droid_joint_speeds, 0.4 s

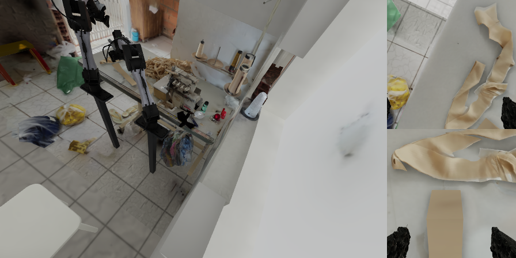R joints 61 141 124 -35 -9 -12, 282 327 75, 16 60 -78, 97 -26 1, 70. L joints 41 111 116 -69 8 15, 359 517 226, 42 18 -89, 40 -91 1, 94. Camera -456 -611 798, 60 16 -78, 50 -84 20

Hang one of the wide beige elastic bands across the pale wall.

[0.01, 0.23, 0.23, -0.01, 0.01, 0.01, 0.25, 0.00, 0.00, 0.00, 0.00, 0.00, 0.00, 0.00]
